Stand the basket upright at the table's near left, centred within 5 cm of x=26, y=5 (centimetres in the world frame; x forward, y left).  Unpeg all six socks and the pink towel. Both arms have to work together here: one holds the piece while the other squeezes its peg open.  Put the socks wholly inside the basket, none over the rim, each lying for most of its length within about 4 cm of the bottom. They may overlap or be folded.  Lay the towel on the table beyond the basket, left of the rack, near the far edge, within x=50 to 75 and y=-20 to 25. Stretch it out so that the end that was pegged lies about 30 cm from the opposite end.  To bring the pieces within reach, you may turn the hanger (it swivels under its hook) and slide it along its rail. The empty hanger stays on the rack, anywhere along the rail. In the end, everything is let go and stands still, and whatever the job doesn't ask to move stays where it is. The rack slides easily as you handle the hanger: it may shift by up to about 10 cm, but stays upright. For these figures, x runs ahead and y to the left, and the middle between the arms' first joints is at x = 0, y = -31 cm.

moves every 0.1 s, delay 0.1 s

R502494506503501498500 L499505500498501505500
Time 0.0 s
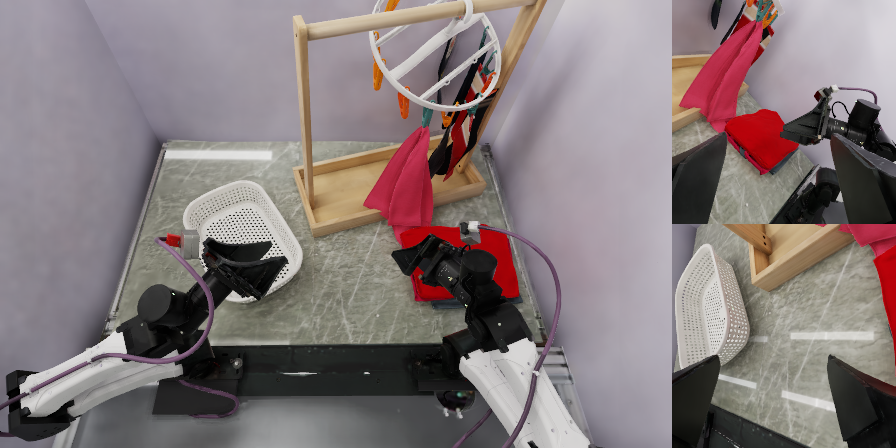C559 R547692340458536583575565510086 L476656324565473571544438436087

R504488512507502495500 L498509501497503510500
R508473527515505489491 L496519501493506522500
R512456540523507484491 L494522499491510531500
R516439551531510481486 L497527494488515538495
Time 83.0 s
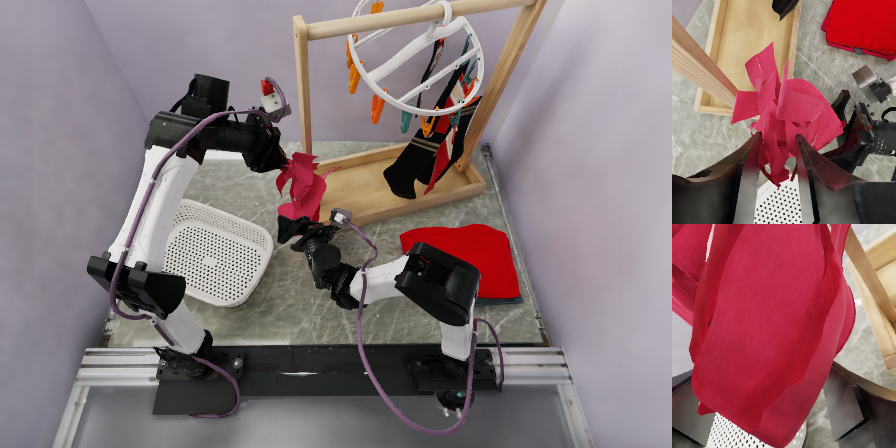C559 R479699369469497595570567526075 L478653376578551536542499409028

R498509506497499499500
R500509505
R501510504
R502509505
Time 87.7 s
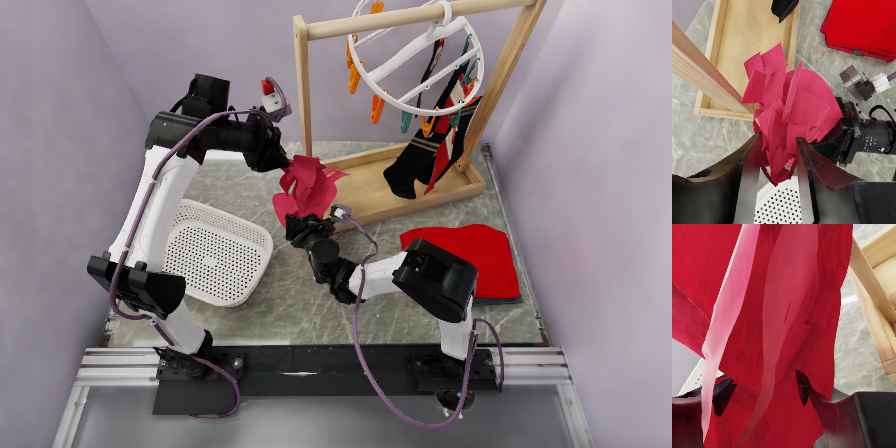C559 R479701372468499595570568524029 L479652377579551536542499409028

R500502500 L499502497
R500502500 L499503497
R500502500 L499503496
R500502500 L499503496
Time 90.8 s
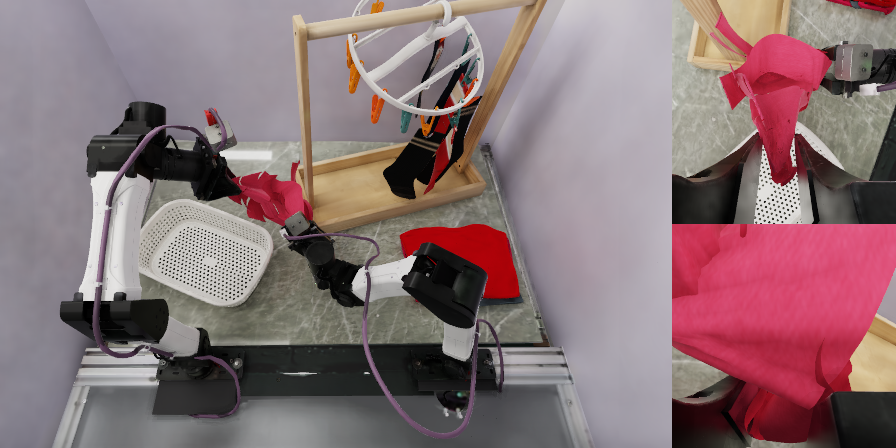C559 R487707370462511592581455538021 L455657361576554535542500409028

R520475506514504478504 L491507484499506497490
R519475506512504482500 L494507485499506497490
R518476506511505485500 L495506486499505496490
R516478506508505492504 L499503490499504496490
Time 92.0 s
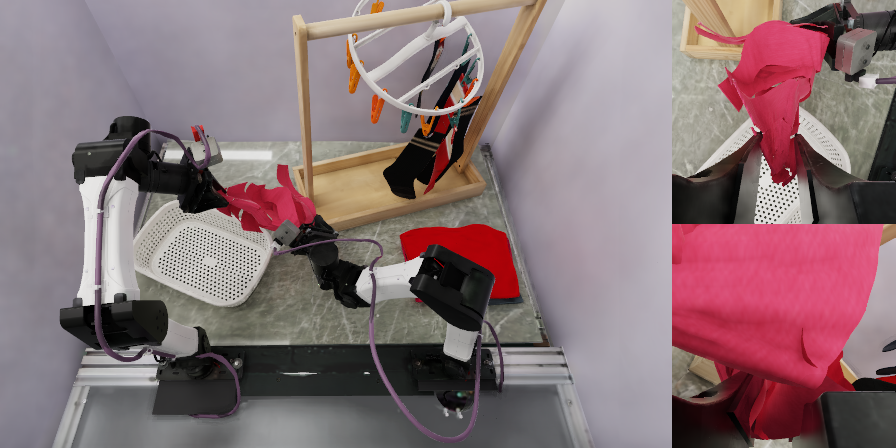C559 R491701370462509592556423531018 L448661356577555532537502407028

R506496504501504502500 L502501498498501498490
R503500502 L501501499
R502501502
R501503501
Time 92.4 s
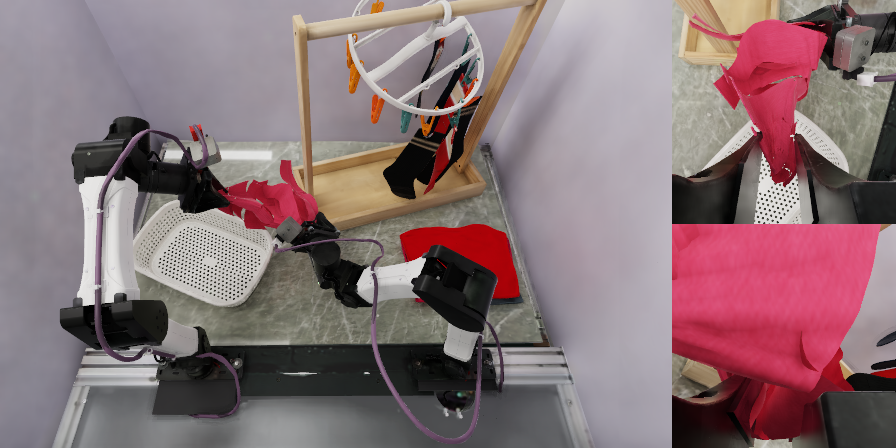C559 R492699371465506593559424527018 L449660356579553531536501407028

R500503501
R499503501
R499503501
R498503501
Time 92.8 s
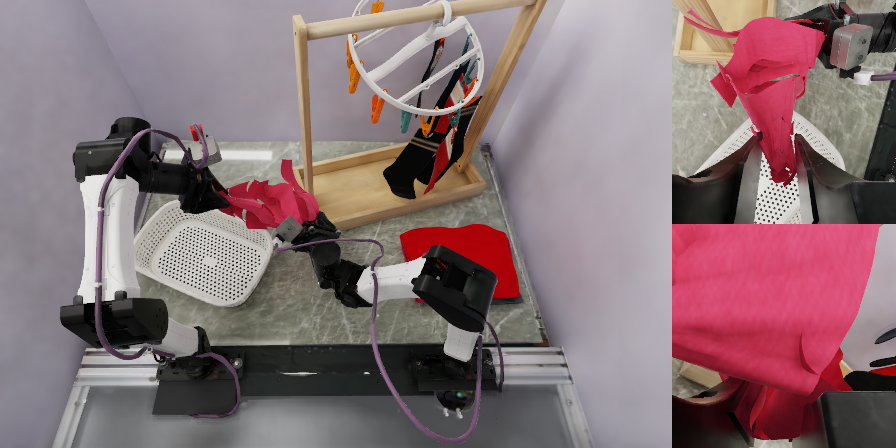C559 R493698371466506594560424526018 L449660355579553530536499407028

R498503501
R499503501
R499503501
R500504501
R501506501
R505509502
R509511503
R511513503
R511514502
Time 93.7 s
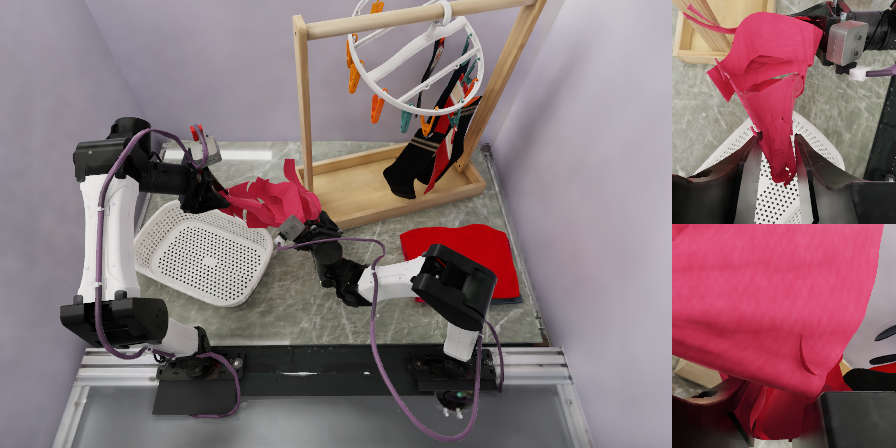C559 R495700372468506594560424525018 L449660355579553530536499407028

R506511500
R503509499500497500500
R499506497500496500500
R498505497500496500500
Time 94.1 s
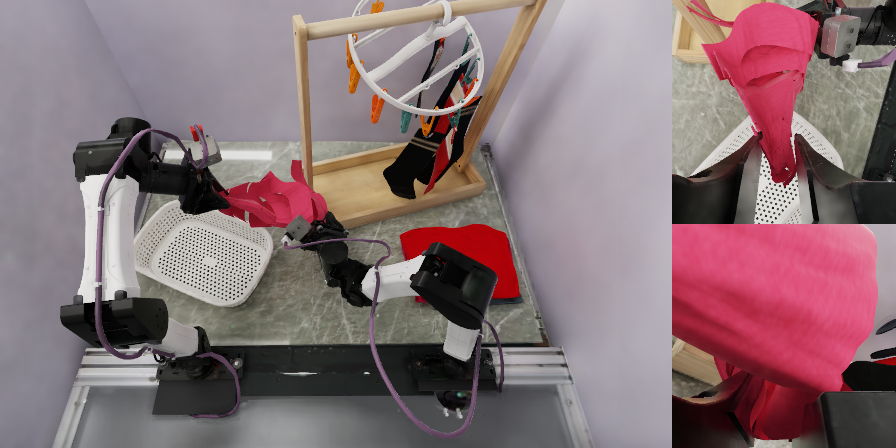C559 R498702373469506595560424525018 L449661355579553529536498407028

R497504496500496500500
R497503496500496500500
R497503496500497500500
R497504496500497500500
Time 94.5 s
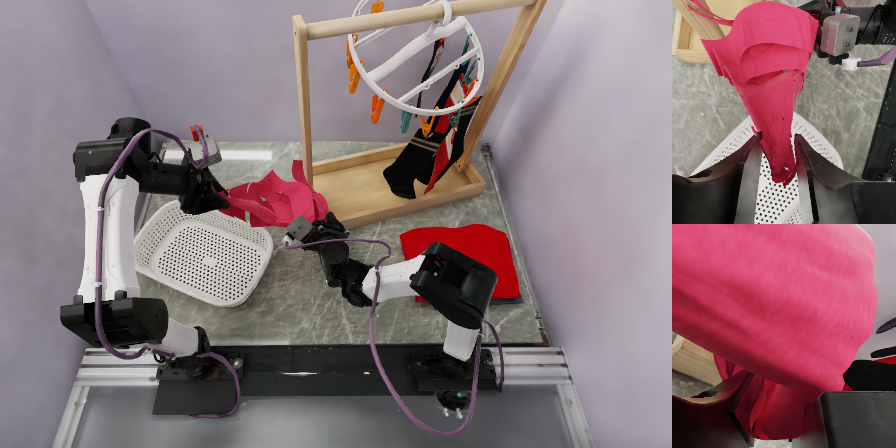C559 R499702374469506595560424525018 L449661355579553529536498407028

R496502497500497500500
R496501497500497500500
R496500498
R497500499
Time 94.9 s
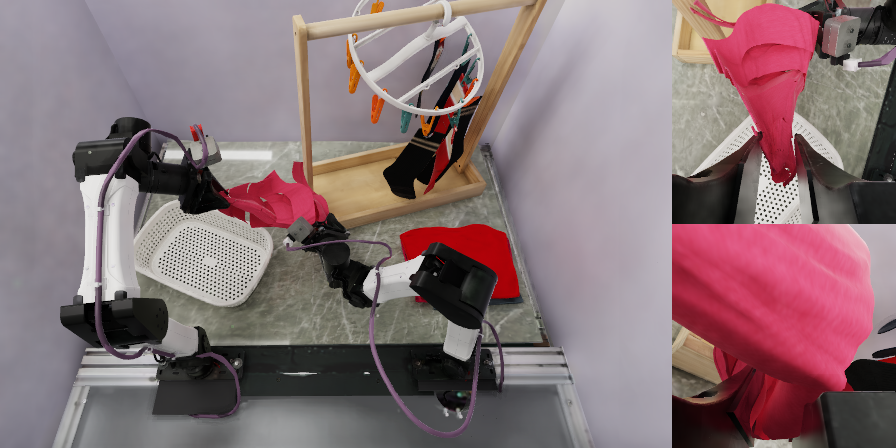C559 R499703373468506594560424526018 L449660355579553530536498407028

R498499500
hold
hold
hold
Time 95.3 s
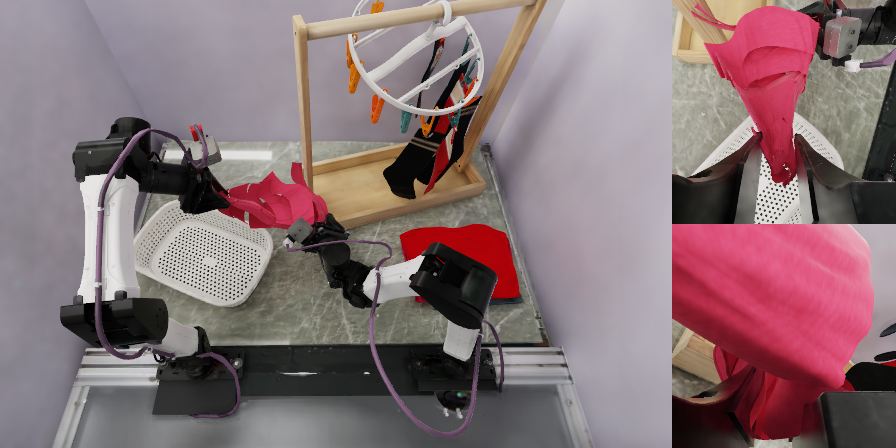C559 R498703373466507594560424527018 L449660355579553530536498407028

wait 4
R502500501
R503502501
R505504502
R507506502
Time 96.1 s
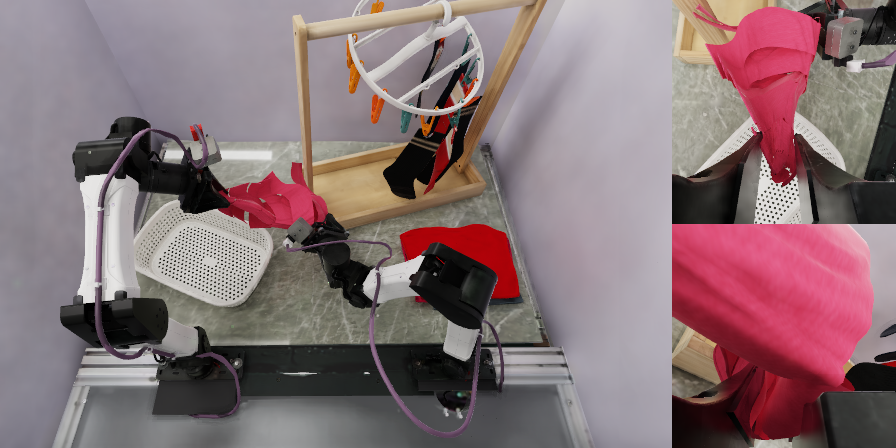C559 R498703373466506594560424527018 L449660355579553530536499407028

R510508502
R511510502
R509508502
R506506502
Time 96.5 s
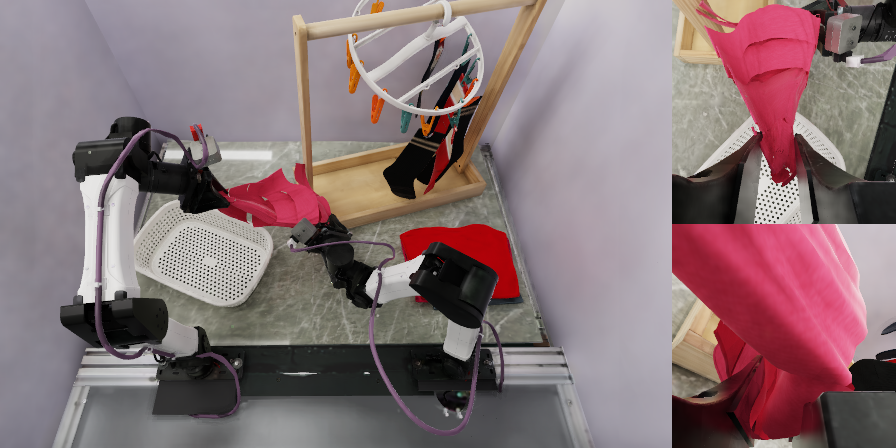C559 R500705373466507594560424527018 L449660355579553530536499407028

R504505501
R504504501
R504505500
R504504500
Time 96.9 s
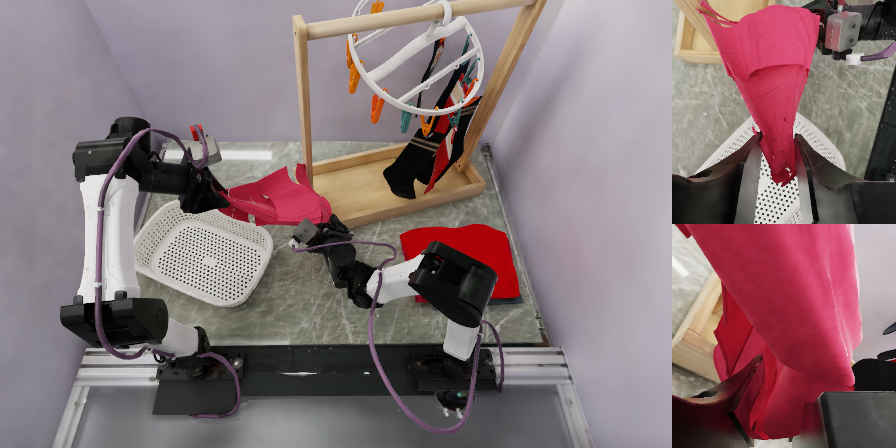C559 R501705374466506594560425527018 L449660355579553530536499407028

R504504500
R503504500
R503503501
R502502500
